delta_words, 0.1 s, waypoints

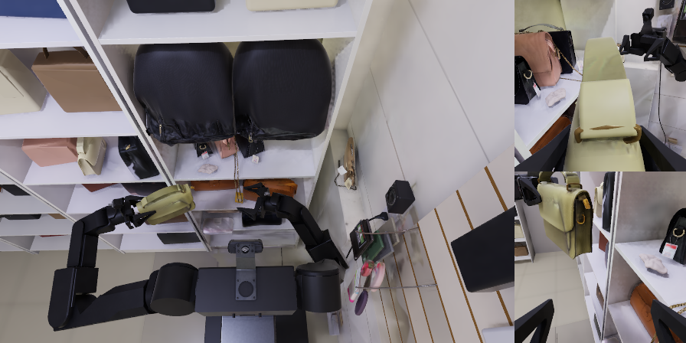R -75 1017 488, -95 13 28, 27 -4 96, 84. L -406 970 440, 91 11 39, 39 7 -92, 53. Camera 1446, -2 86 51, 100 2 0

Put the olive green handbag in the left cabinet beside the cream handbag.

R right 12 down 7 near 4 tipnear 1 cw 4 open 1 L left 23 down 1 near 1 ccw 5 tipright 1 close 41
